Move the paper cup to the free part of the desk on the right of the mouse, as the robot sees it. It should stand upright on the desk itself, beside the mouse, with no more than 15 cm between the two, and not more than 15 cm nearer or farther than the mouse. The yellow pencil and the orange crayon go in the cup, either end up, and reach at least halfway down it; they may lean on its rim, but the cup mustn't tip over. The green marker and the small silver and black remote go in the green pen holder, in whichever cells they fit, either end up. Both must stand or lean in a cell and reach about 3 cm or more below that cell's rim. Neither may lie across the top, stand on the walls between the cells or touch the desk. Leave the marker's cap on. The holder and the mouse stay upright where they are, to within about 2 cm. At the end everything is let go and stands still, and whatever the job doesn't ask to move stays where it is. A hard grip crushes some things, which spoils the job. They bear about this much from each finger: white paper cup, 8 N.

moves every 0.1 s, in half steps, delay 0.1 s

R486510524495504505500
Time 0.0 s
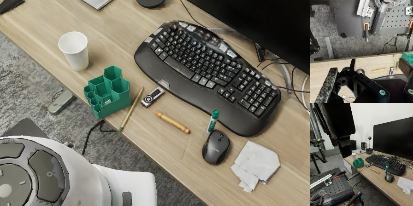C559 R478640280504598519427490568088e366555221

R474522546488506510500
R447540592476514524500
R429554628466520535500
R427564654458524543500
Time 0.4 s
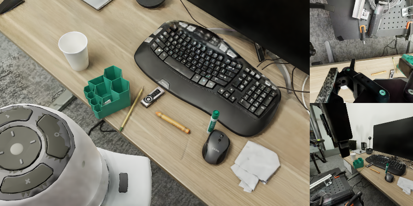C559 R471644289497599512432489572088e372551226

R435566667453528551500
R452564674452532555500
R464562683451534559500
R481562690455536561500
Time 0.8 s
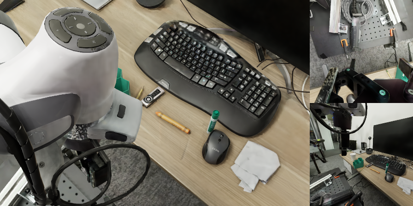C559 R459652312474596493445491583088e393543244

R491560695457536562500
R502558699463536559500
R510556703466536555500
R517550704473536552500
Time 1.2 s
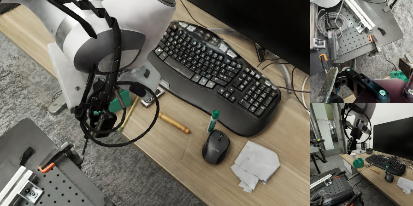C559 R456661339447583485463493593088e419546272

R523546707475536549500
R531540706481534541500
R536538705483534538500
R536538705487532530500
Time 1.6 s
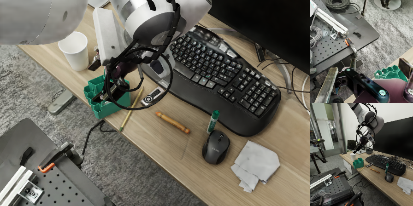C559 R458667367428569489481496598088e438563295

R536538705489532527500
R530544702492528521500
R524550701493528517500
R503564691496524513500
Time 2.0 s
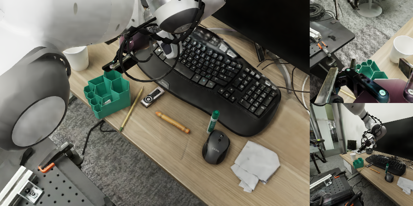C559 R461674395420560499497498600088e448586308

R490572677496522510500
R489558636497514506500
R473552597500510502500
R465542573507506497500e481564525
